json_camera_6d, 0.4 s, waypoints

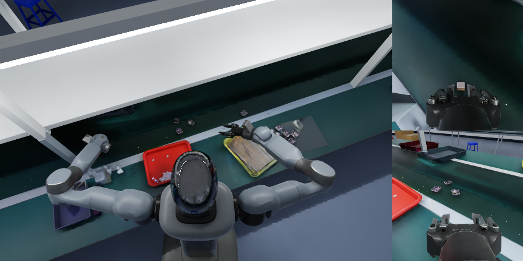R 164 -8 1430, -66 -11 74, 57 -72 40, 53. L -645 150 1483, -39 28 88, 44 -78 44, 31. Camera 1362, -2 -50 -87
{"right": {"position": [0.164, -0.008, 1.430], "rotation": [-0.490, -0.686, -0.538, 0.572, -0.719, 0.395], "gripper": 0.053}, "left": {"position": [-0.645, 0.150, 1.483], "rotation": [-0.810, -0.557, -0.183, 0.438, -0.782, 0.443], "gripper": 0.031}}

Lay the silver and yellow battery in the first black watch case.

{"right": {"position": [0.164, -0.007, 1.430], "rotation": [-0.490, -0.685, -0.539, 0.572, -0.719, 0.393], "gripper": 0.054}, "left": {"position": [-0.645, 0.151, 1.486], "rotation": [-0.813, -0.554, -0.181, 0.438, -0.785, 0.438], "gripper": 0.014}}
